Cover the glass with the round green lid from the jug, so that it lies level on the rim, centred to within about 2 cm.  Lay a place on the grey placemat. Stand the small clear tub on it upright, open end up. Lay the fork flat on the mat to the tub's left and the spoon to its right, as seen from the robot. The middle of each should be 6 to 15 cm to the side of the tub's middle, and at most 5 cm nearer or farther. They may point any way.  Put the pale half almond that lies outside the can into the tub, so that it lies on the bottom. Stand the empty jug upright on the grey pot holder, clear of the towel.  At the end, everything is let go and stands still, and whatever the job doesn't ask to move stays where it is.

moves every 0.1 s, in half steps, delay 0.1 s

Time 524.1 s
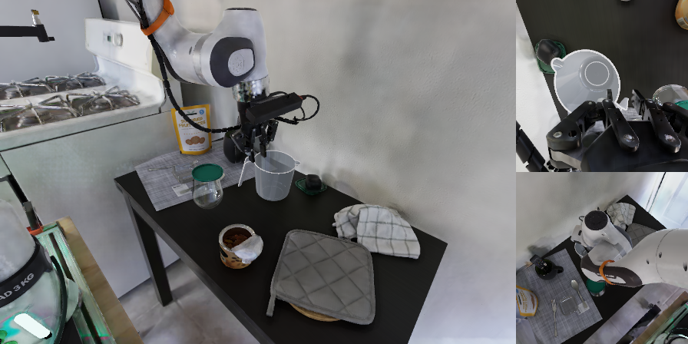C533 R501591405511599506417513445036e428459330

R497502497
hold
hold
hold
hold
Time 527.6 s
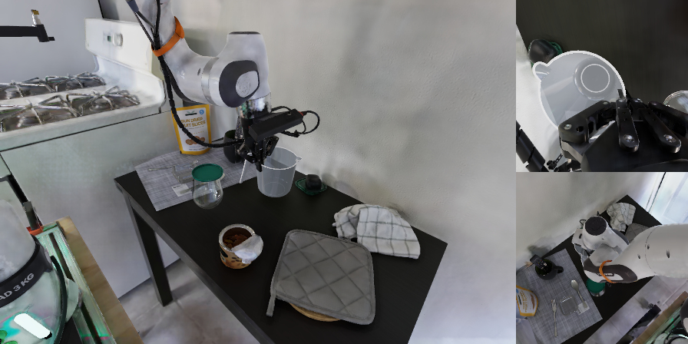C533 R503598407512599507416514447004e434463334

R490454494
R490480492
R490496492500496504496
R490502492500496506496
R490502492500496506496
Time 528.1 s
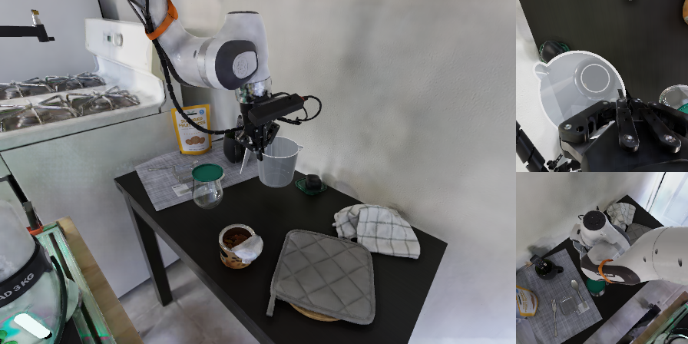C533 R503592407512599507417514447004e430460331

R492500492
R493500495
R494498498
R496498498
R498496499
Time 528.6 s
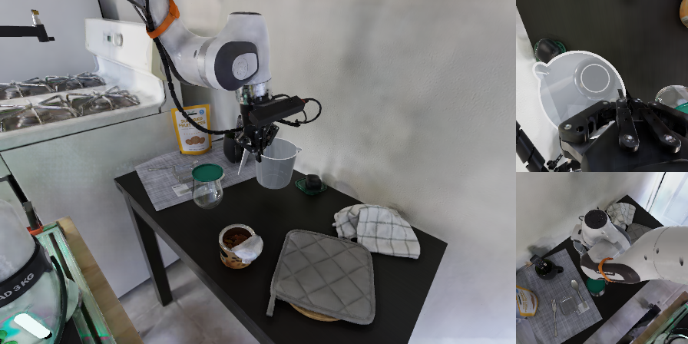C533 R502593406510599507417512445004e430460331

R501496498
hold
hold
hold
hold
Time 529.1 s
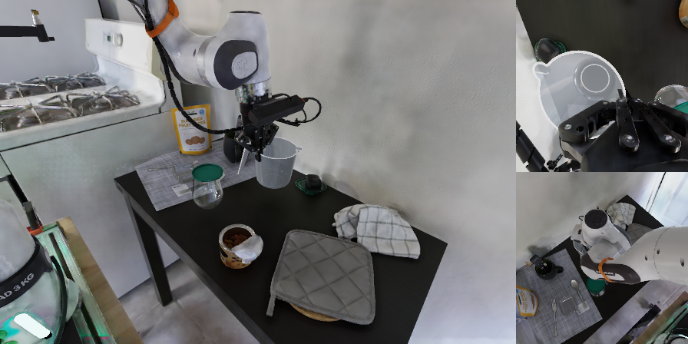C533 R502592406510599507417512445004e430460330

hold
R507494477
R517488453
R527480429
R531474413
R532472407
R524476427
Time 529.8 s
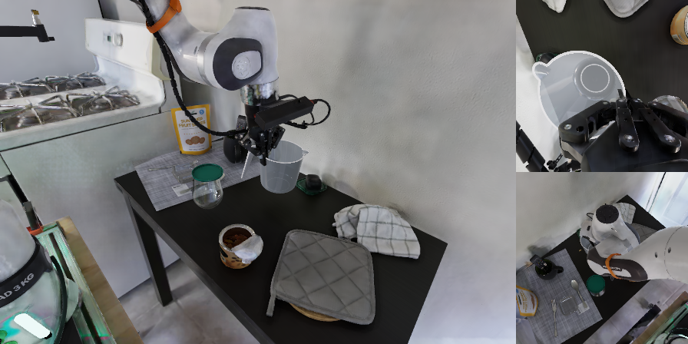C533 R507589393510599507417512446004e427458326

R521476429
R521474429
R527470420
R524474432
R525472430
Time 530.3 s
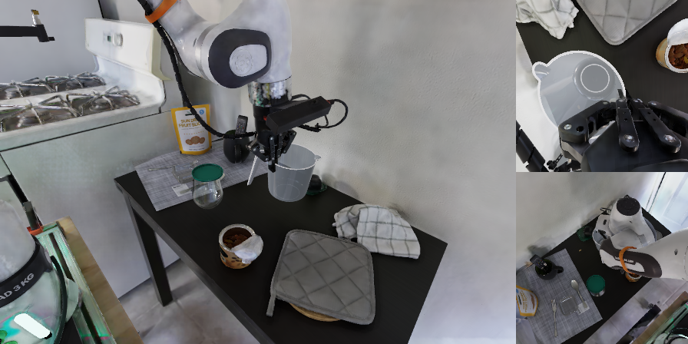C533 R512585380510599507417512446004e423456322

R524470427
R526466422
R523472434
R525476430
R526482426
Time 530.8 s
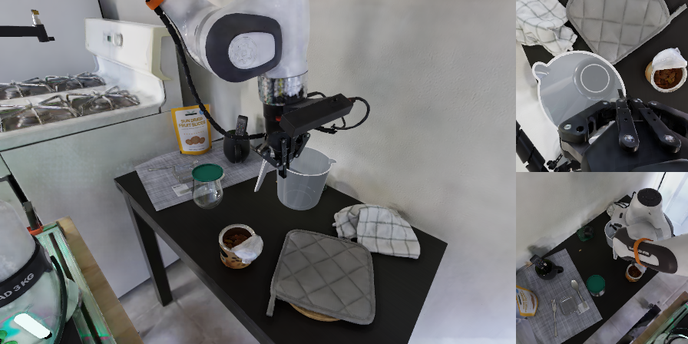C533 R516580367510599507417512446004e419454318

R530484417
R526488433
R528500432
R529512430
R530520428
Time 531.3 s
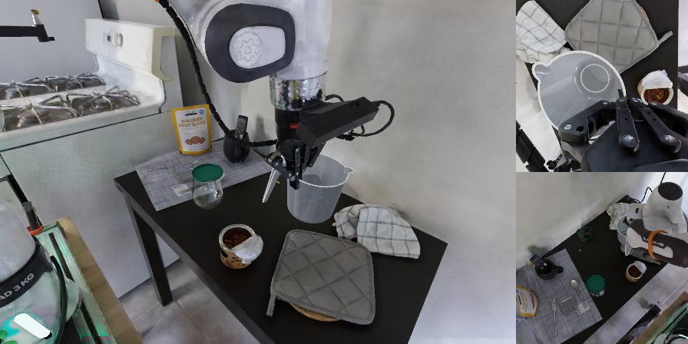C533 R521578353510599506417512445004e418454316

R534534423
R538548425
R536546444
R538554451
R537554457
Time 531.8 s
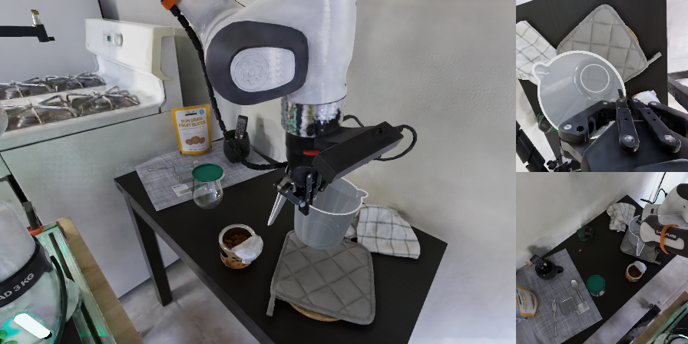C533 R524583339509599506417511446004e421455314

R533546466
R531546472
R528544479
R528542484
R524534488
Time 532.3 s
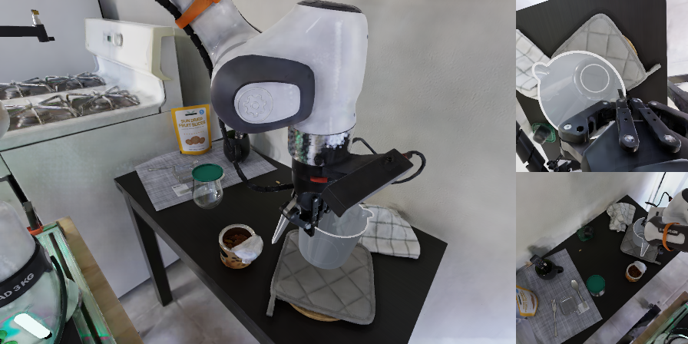C533 R526590334509599507417511445004e426456314

R523532492
R521530496
R522530498
R520528498
R520528498
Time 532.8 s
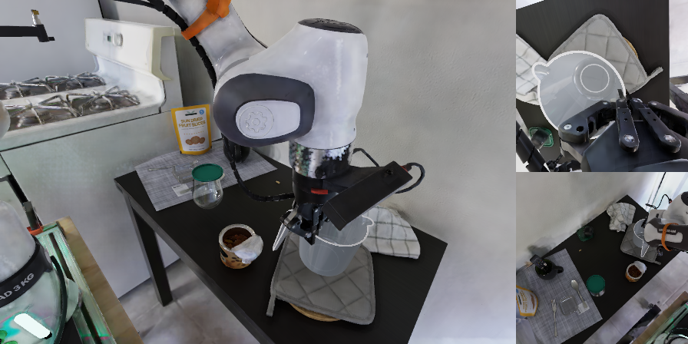C533 R526594333509599507417511445004e429457315

R520526499
R520524499
R520524499
R518520499500502496522
R518516499500502496522
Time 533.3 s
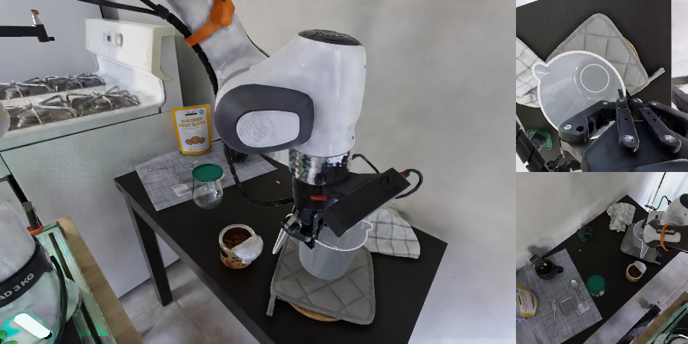C533 R527596333509599507417511446006e431458315

R518514499500502496520
R515514500500500496511
R515514500
R512514498
R507512499
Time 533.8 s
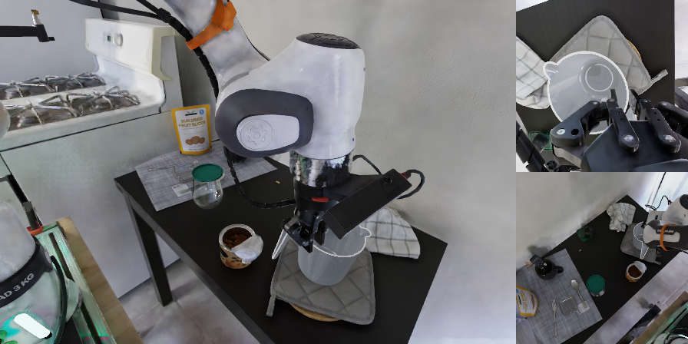C533 R528597333511599507417513446026e432458315

R506506500
R504500500
R506496502
R504496502
R503496503
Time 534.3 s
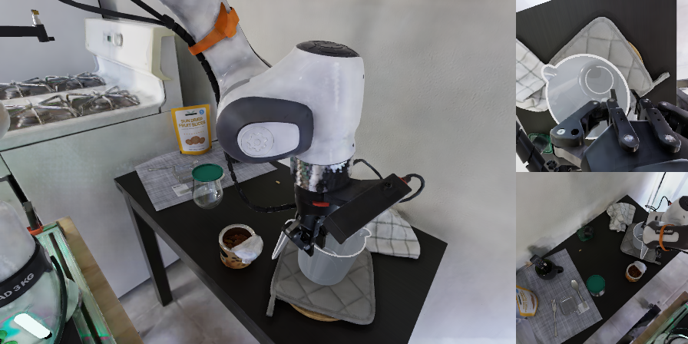C533 R529598333511599507417513446026e433459315

hold
hold
hold
hold
hold
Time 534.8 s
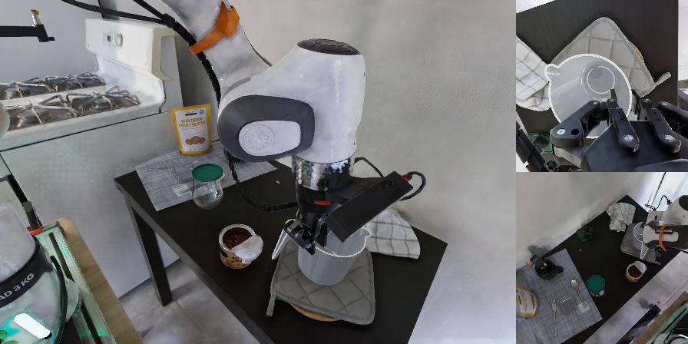C533 R529598333511599507417513446026e432458315

hold
R489480495
R480458490
R474432515499504502500
R470410542499508502500
R471424570498512504500
R473450586497514503500
R477476592495516502500
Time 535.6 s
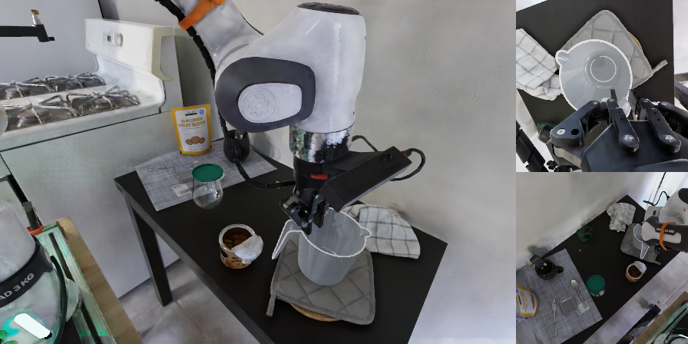C533 R526587343510599507415512449026e426456316

R483494567495514502500
R488504564495514502500
R496510568495514502500
R498514579495514502500
R499514565497512503500
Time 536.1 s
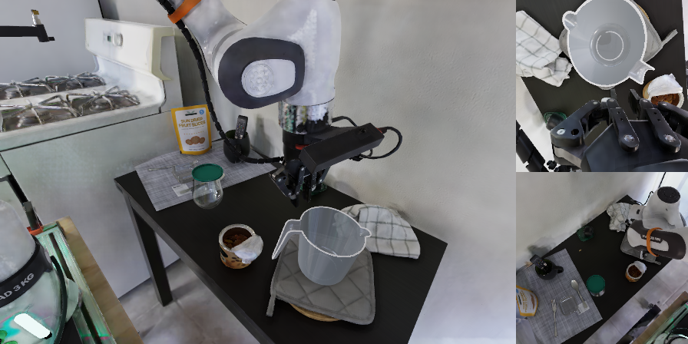C533 R523587357509599506412511454026e426456318

R500518569496514505500
R501520570494516504500
R503522581494518504500
R502520568495514502500
R501524570495514502509
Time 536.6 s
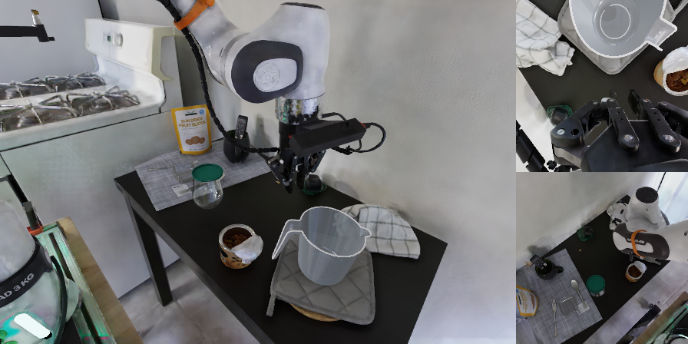C533 R522590371507600505408508461026e431459323

R502526572495514502509
R503528581495516502507
R503524566497514503500
R503526571497514503500
R504526573495516502500
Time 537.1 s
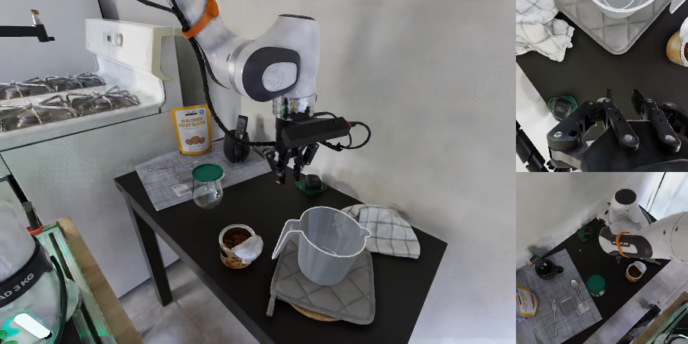C533 R521594385505600504406506467035e436462329

R505528582495516502500
R504522569496514500500
R502524572496514500500
R504524575495514502500
R504526584495516502500
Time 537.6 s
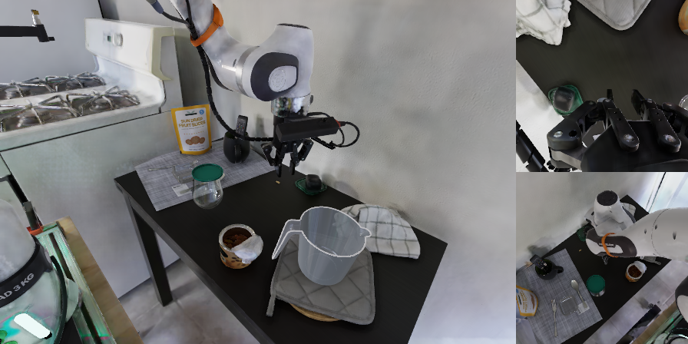C533 R520598399503600503404504474035e441467335

R506520570496512500500
R507522572496514500500
R505522576496514500500
R506522585495516502500
R506530591495516502500
